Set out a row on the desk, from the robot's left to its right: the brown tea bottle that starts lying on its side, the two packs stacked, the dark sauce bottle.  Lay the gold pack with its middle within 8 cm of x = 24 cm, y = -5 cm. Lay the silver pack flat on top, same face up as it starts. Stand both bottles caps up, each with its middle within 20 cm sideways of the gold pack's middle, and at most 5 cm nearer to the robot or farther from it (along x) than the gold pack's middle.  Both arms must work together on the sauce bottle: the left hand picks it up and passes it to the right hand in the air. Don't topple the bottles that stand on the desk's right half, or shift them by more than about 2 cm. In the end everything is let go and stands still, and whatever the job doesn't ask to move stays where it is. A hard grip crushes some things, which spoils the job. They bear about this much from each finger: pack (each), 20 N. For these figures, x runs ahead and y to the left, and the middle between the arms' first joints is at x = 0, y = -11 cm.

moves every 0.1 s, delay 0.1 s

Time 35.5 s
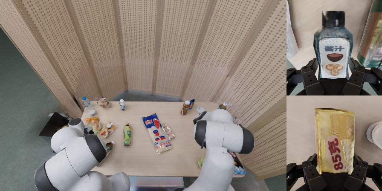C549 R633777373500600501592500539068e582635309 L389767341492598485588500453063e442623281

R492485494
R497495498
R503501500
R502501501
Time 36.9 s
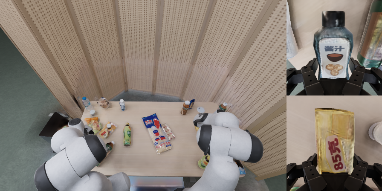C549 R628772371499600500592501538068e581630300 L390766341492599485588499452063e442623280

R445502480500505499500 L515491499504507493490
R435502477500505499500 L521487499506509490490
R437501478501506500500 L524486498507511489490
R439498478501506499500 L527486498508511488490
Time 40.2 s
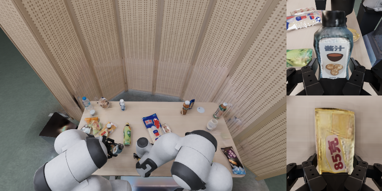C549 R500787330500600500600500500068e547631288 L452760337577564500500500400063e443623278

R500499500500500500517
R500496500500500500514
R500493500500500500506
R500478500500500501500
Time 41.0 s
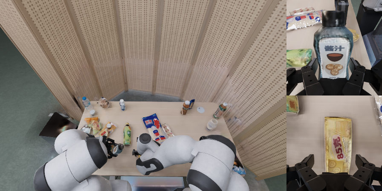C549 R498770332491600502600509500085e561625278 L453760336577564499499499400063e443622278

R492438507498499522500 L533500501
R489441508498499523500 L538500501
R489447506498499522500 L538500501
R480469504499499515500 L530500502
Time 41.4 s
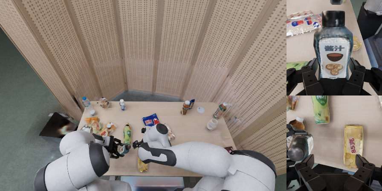C549 R495744336460592501592540500085e579621265 L467760336577564499499499400063e445622275

R473486501499500509500 L524500501
R473508499 L511500501
R479515502 L505499500
R489514502
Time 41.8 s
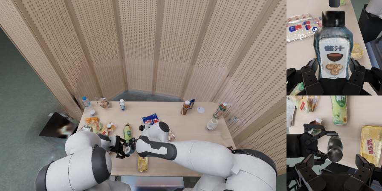C549 R485740336450587500587550500085e580621266 L475761336577564499499499400063e447621273

R493508501
R497501500
hold
hold
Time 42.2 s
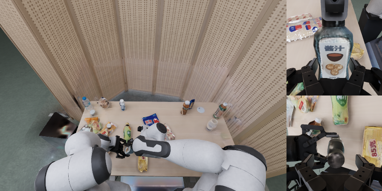C549 R483743337450587500587550500085e575621269 L475761336577564499500500400063e447621273

hold
hold
hold
R500501500500500500460
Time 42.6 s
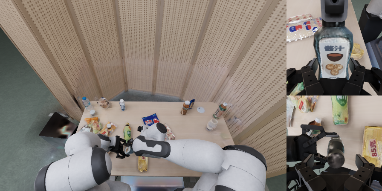C549 R483743337450587500587550500085e575621269 L475760336577564500500500400063e447621273

R500501500500500500460
R500501500500500500460
R500501500500500500460
R500501500500500500460
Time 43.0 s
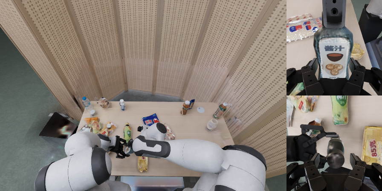C549 R483743337450587500587550500063e575621269 L475760336577564500500500400063e447621273

R500501500500500500461
R500500500500500500471
R500500500500500500479
R500500500500500500480
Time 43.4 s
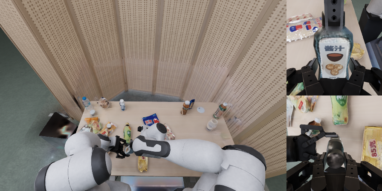C549 R483743337450587500587550500035e575621269 L475760336577564500500500400063e447621273

R500500500500500500480
L500500500500500500522
L500500500500500500522
R501500499 L498498500500500500522
R503500499500500499490 L496497500500500501515
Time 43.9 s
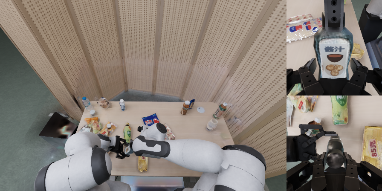C549 R483743337450587500587550500035e575621269 L475760337577564500500500400074e447621272

R517501496500500495490 L487490500500500501507
R530503493501500491490 L479484499
R549500488500500486490 L470478499
R557497485500500483490 L468477498499499501500
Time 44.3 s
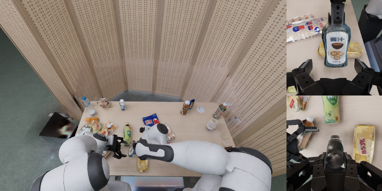C549 R491745335458591500591542500035e579621265 L469755337576565500500500400085e446621266

R562494485500500481490 L470484499496496506500
R560494486501500482490 L473491499494492511500
R554508487501500482490 L476501499491489517500
R550522489501501482490 L477506498489486521500
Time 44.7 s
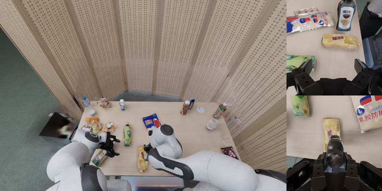C549 R515744328482598499598518501035e589623251 L457749337569573503509495401085e447622255

R535533492501501486490 L483507499491489518500
R523534496501500491490 L488505499494492512500
R508526501501500496490 L493503499497496505500
R504520502 L496502500
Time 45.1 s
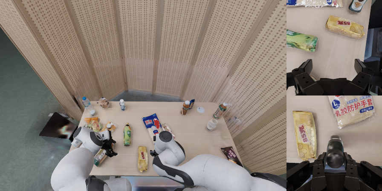C549 R528756324499600500600501501035e586622249 L451751337551586503526488404085e452623248

R500508502
R501504501
hold
hold
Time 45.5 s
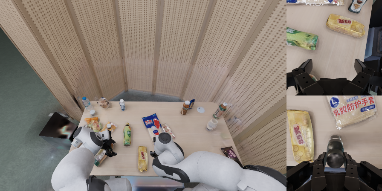C549 R529760325499600500600501500035e582621254 L451752337551586503526488404085e452623248

hold
hold
hold
hold
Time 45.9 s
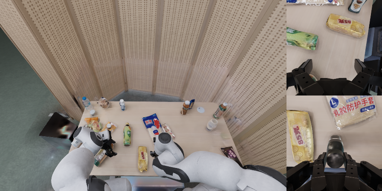C549 R529760325500600500600500500035e582621254 L451752337551586503526488404085e452623248

hold
R500500500500500500539 L498501500499499502500
R500500500500500500539 L496502500499498503500
R500497500500500500539 L492505499497496506500
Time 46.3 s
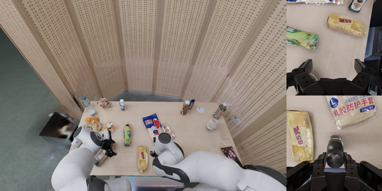C549 R529760325500600500600500500039e582622254 L450752337549587503527488405085e452623248

R500495499500500500530 L489507499495493508500
R502484502500499500521 L485509499493491511500
R504475505499499500512 L484511500493490513500
R511475521499496500500 L481512499492489514500
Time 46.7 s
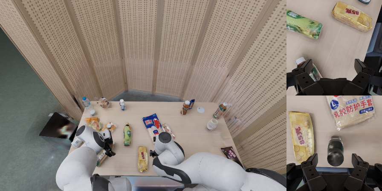C549 R529756326499600501600501501072e583622252 L445755337538593501539485409085e454623250

R517482534499493500500 L481512499492488514500
R522498548499492500500 L480511499492489514500
R523507552499491499500 L481511500492489514500
R522518554500490499500 L481511499491488514500
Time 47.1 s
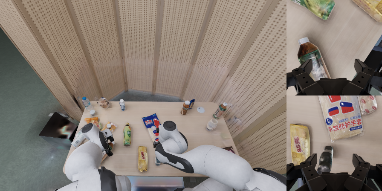C549 R536751341499600500599500511073e583622255 L437760337519598495557485419085e457622256

R522523553500490500500 L480512500491488514500
R521525552499490500500 L480511500492489514500
R521524553499490500500 L480511500492489514500
R519528550499491500500 L480510500492489514500
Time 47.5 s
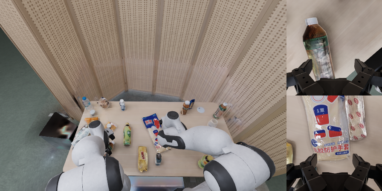C549 R546760363501600500597499525073e575623278 L430765337501599485572489432085e457621267

R519533547500491501500 L480511501492489514500
R517537541500491501500 L483509501493490512500
R515537539500491501500 L486507500494492510500
R509527527499493500500 L491503500496495507500
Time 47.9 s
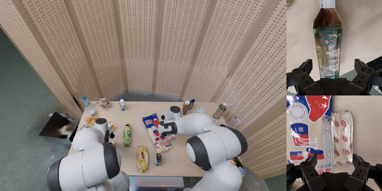C549 R555774381501600500592499538073e568630299 L422769337486596474583497444085e454622277

R505517519500496500500 L494502500498497505500
R501504507 L497501500
L498500499
hold
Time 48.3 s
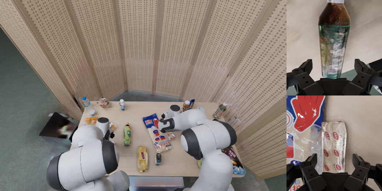C549 R557780388501600500590499543073e567635308 L421770337482594471585500447085e452622280

hold
hold
hold
R501506500 L499504501500502500500
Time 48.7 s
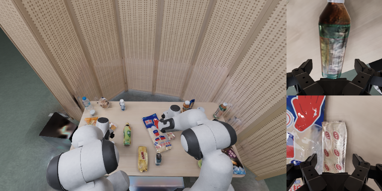C549 R557780388501600500590499543073e567635308 L420770337482594471585500447085e452622280

R502513501 L499509502499506500500
R502517502 L500519501500505500500
R502515504 L500524501
R503508504 L499523501
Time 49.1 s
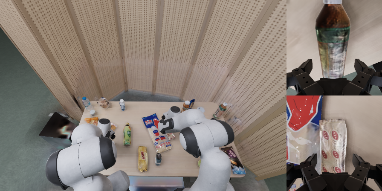C549 R558785388501600500590499543073e566637311 L421775337480594472582500442085e449623284

R505504504 L498520501
R506503504 L498514501
R505502504 L499511500
R502502503 L499504500
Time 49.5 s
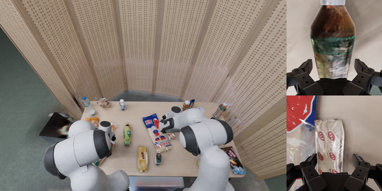C549 R560786389501600500590499543073e567638312 L420783337480594472582500443085e442626291

R500502501
R499502501
hold
hold
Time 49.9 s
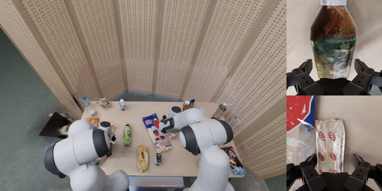C549 R560787389501600500590500543073e567639313 L420783337480594472582500443085e442626292

hold
hold
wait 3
R501500500500500500478 L500500500500500500460
R502500501500500500478 L500500500500500500460
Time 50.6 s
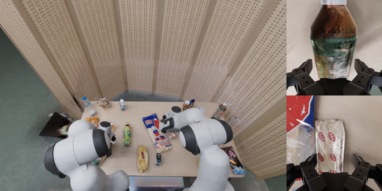C549 R560787390501600500590499543072e567639313 L420783337480594472582500443083e442626292

R501500501500500500481 L500500500500500500460
R500500500500500500490 L500500500500500500463
R500496499 L500495500500500500472
R500493499 L500490500500500500475
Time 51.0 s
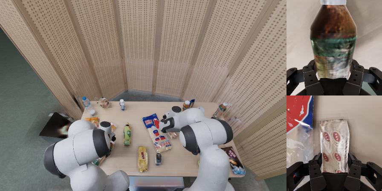C549 R561787390500600500590499543051e567638312 L420783337480594472582500443059e443626291

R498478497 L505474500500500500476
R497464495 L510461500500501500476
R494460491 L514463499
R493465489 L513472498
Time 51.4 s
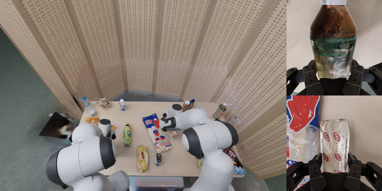C549 R560777389500600501590500543051e568635307 L423772337480594473582500442059e450623283

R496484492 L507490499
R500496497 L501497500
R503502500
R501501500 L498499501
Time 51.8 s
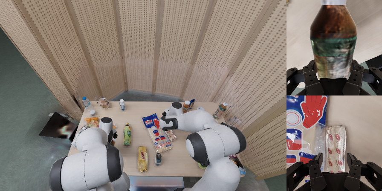C549 R558771387500600500590500543051e570630301 L426768336481594472582500442059e456621276

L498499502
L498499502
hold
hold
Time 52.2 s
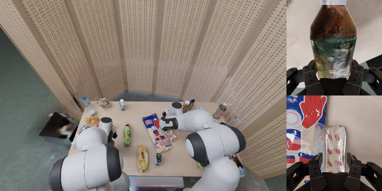C549 R558771387500600500590500543051e570631301 L425768336481594472582500442059e456621276

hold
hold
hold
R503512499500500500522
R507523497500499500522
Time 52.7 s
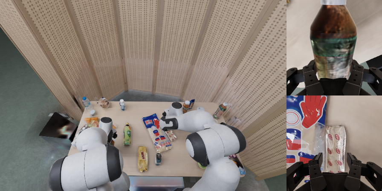C549 R558771387501600500590499543052e569631302 L425768336480594472581500442059e456621276

R507532498500499501519
R504531500500500501510
R500522502
R499516502
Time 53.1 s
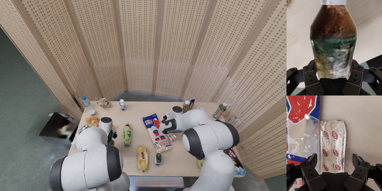C549 R561782385501600499590500543073e568635308 L425768336480594472581500442059e456621276

R501510503
R504507504
R508505506
R510504507
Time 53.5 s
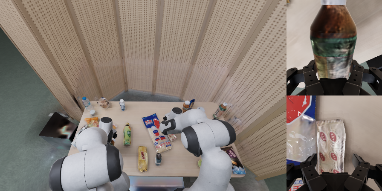C549 R562786386501600499590500543073e568637311 L425768336480594472581500442059e456621276

R505503505
R499503501
R491502497
R491502497
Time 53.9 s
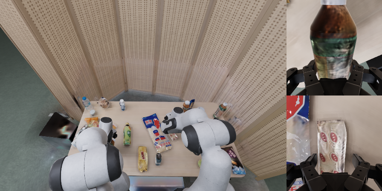C549 R564787387501600499590500544073e569638312 L425768336480594472581500442059e456621276

R494501499
hold
hold
hold
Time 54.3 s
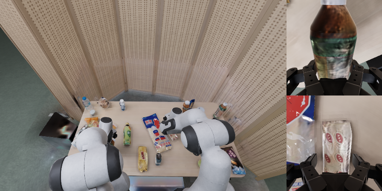C549 R562787386500600499590500543073e568638312 L425768336480594472581500442059e456621276

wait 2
R501500500500500500478
R502500501500500500478
R502500501500500500481
R501500500500500500490
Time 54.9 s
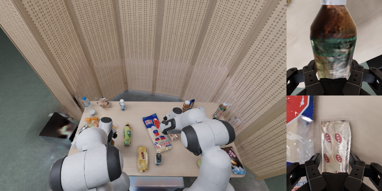C549 R562787387500600500590500543056e568638312 L425768336480594472581500442059e456621276

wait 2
R500494500
R500488500
R498474498
R497465495
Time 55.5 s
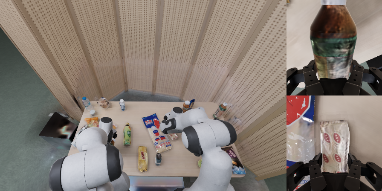C549 R562784387500600500590500543051e569636310 L425768336480594472581500442059e456621276

R495465493
R494471491
R497486495
R500496498
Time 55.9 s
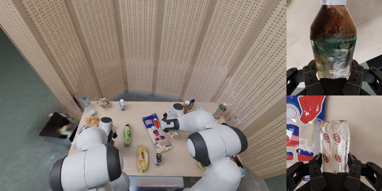C549 R559771384500600500590500544051e571630300 L425768336480594472581500442059e456621276

R502501500
hold
hold
hold
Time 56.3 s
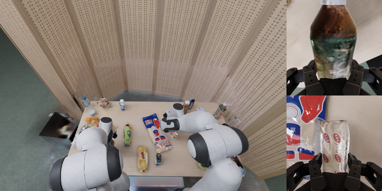C549 R559771384500600499590500543051e571630299 L425768336480594472581500442059e456621276

hold
hold
R496497497 L503499500501501497490
R492495494500501500500 L506499500502503494490
